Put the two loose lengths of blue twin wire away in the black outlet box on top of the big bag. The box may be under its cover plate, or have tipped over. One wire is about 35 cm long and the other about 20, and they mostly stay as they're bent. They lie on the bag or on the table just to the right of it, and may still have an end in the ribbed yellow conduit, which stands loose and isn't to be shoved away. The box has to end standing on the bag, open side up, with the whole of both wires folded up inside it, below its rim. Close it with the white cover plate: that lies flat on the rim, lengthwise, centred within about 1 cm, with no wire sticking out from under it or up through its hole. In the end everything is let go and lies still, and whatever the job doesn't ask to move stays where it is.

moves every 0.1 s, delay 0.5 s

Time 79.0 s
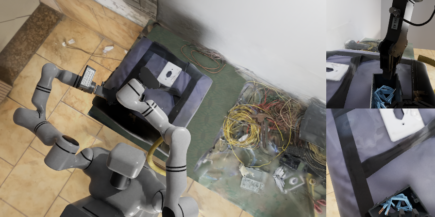C578 R468774318492598518572518433017e509709268 L454778316585545474471499404001e364748290

R512496494500451492500
R512496495500452492500
R508497497500474496500
R504499499500496499500
hold
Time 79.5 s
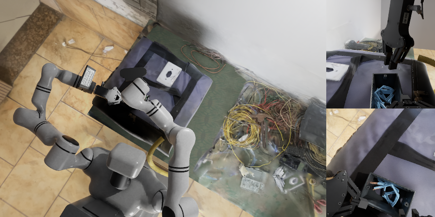C578 R473772315494599514597503522017e513707268 L454778316585545474471499404001e364748290

hold
hold
R521495488499500499500 L499500500500500500514
R539489476498500499500 L499499500500500500511
R549486473497501499500 L498497501500500500508
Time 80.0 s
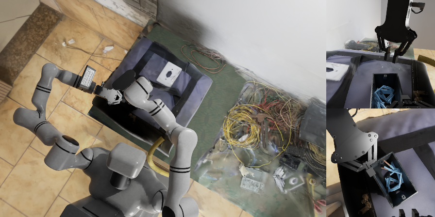C578 R476771313496599511573496568017e515706267 L454778316585545474471499404001e364748290

R549486473 L498495501
R548486472498501499500 L497487501
R549486472497501499500 L497478501
R548486472e540487474 L507482508497496507533
R548487472498501499500e539484469 L517491514493491515533
R549486473498501499500 L529500520492485522521
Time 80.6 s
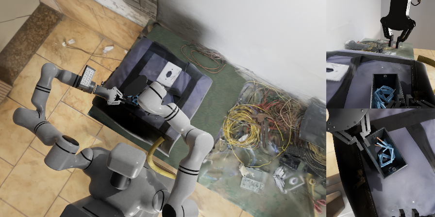C578 R494766303497600508573497568017e531705264 L453777316585545474471499404011e364747291

R549486472498501499500 L536506524491481527505
R548486471498501499500 L539506526494479526500
R548486471497501499500e524484462 L541503528496478525500
R528492483e514483472 L542501527497477523500
R509496497 L544500528498475522500
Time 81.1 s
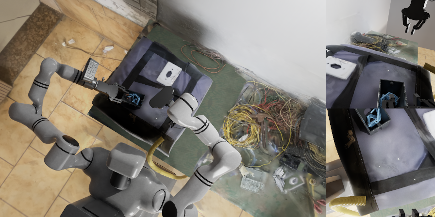C578 R518759288499600503573499568017e550701252 L459772321578559479489481403043e367737298

L546500526500474521500
L547501522501474520500
Re499488491 L548502520502473519500e604484495
Re499485489 L547504519503471518500e615490474
R500497501 L531504505502485511500
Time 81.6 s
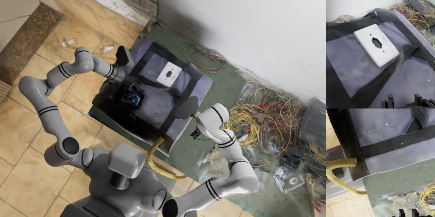C578 R535755278500600499573500568017e560696240 L475778334551586496541472413043e387718314

L514502494500498504500
L500501498
hold
hold
hold
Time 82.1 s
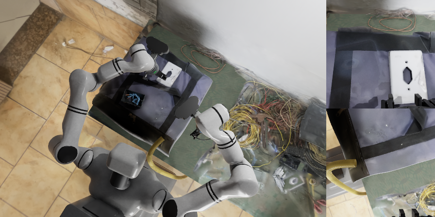C578 R535754278500600500573500568017e559693238 L495779348516597515585494447043e431708316

hold
hold
hold
L502504511503499500500
L504508519505499500500
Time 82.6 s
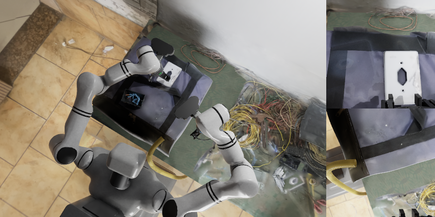C578 R535754278500600499574500568017e559692237 L497780347514598515585495448043e437707313

L504508519505499500500
L504506515504500499500
L504504512503500499500
L501503507
L501505504
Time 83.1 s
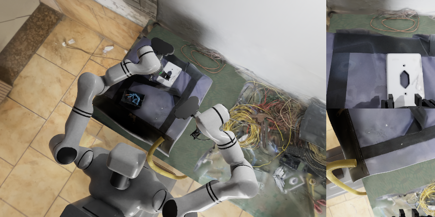C578 R535754278500600499574500568017e559692237 L497781351514597519586498449043e438708313

L502506503
L501507502
L501506502
L501505502
L501505502
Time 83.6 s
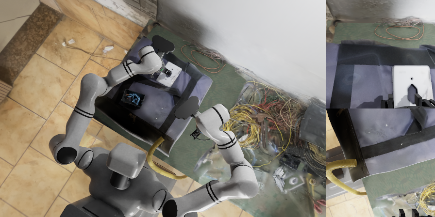C578 R535754278500600499574500568017e559692237 L498783356514596523586499449043e440710313

L501506502
L500504502
L500502501
hold
hold
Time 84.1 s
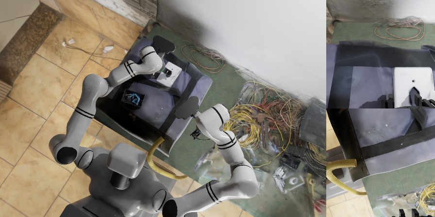C578 R535754278500600499574500568017e559692237 L499786357514596523586499449043e440711313

hold
L500502500
L500504500
L500505500
L500504500
L500504500
L500504500
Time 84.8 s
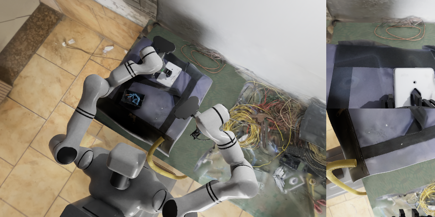C578 R535754278500600499574500568017e559692237 L499787358514596523586499449043e441712313

L500505500
L500500500
L500500500
hold
hold
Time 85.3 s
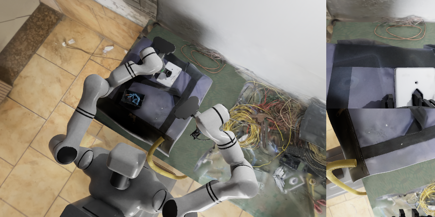C578 R535754278500600499574500568017e559692237 L499789358514596523586499449043e440713313

L500501499500500500492
L500501499500500500492
L500502499500500500484
L499502500500500500484
L499502500499500500484
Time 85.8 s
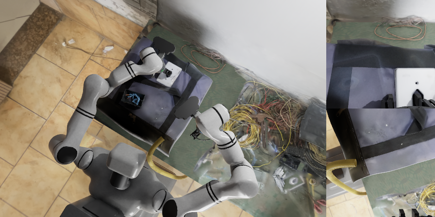C578 R535754278500600499574500568017e559692237 L499789358514596523586499449043e440713313

L499501499499500500484
L499501499500500500492
L499501499500500500492
L499500499499500500492
hold
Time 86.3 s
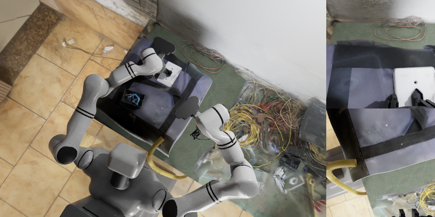C578 R535754278500600499574500568017e559692237 L499790358515596523586499449029e440713313

hold
hold
hold
L500495499
L499490498
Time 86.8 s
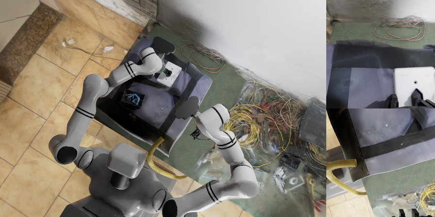C578 R535754278500600499574500568017e559692237 L499790358515596523586499449029e440713313

L499484497
L499478497
L500484499
L502492502
L502497502
L502498502
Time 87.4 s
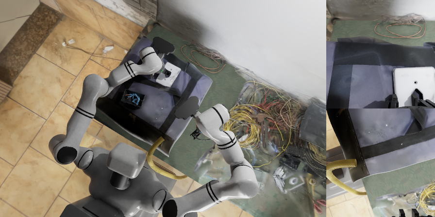C578 R535754278500600499574500568017e559692237 L498788357514597522586500449029e440712313

L502498502
L502498502
L502498502
L501498501
hold
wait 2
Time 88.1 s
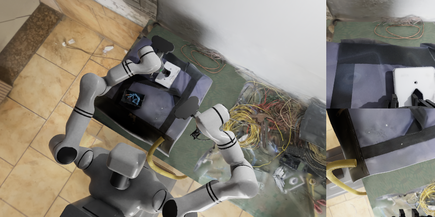C578 R535754278500600499574500568017e559692237 L497784356514596522586499449029e439710313

hold
L492489491501508500490
L484477483501516500490
L475474482501519501490
L472476483501519501490
L467486478500530502490
L463494475499540504490
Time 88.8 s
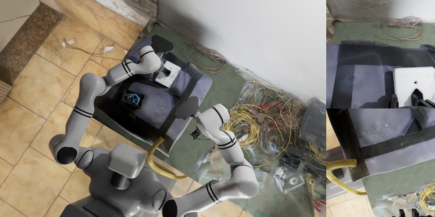C578 R535754278500600499574500568017e559692237 L497783355515596522585499447029e437709314

L459499474498542503490
L460500473498541501490
L458502474499541499490
L459503473499541498490e465517500
L470512483499526499490e476519500
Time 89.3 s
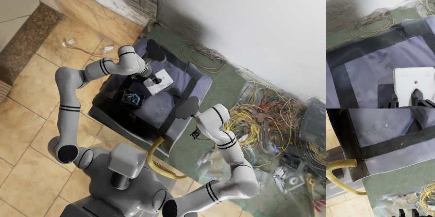C578 R535754278500600499574500568017e559692237 L486772343522597514550501413029e418705318

L482521490499512500490
L493514495499504500490
L498505498
hold
hold
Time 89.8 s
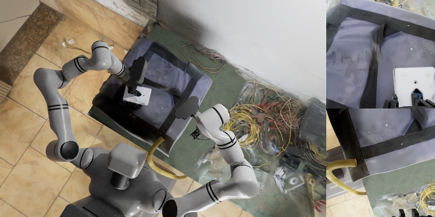C578 R535754278500600499574500568017e559692237 L467773328526596492471500404029e400710319

L500503500
L500504500
L499505500
L499505500
L499505500
L499505499
L499506499
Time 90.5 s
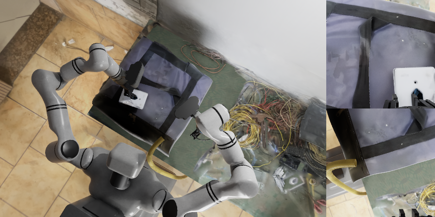C578 R535754278500600499574500568017e559692237 L465777327526596491468500405029e397713318

L500500500
L500500500
hold
hold
hold
